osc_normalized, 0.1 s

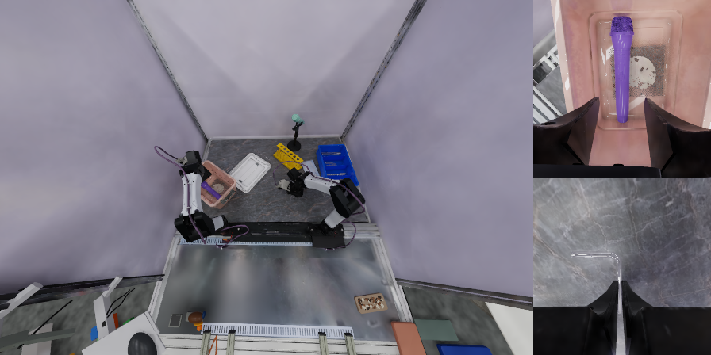R 217 -146 23, 4 20 -98, 97 -23 0, 5. L 247 423 199, 35 45 -82, 78 -63 -1, 50. Camera -164 12 955, 49 4 -87, 1 -100 -4

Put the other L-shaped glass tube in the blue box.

[0.021, -0.045, 0.118, 0.000, -0.014, 0.006, 1.00, 0.000, 0.000, 0.000, 0.000, 0.000, 0.000, -0.17]
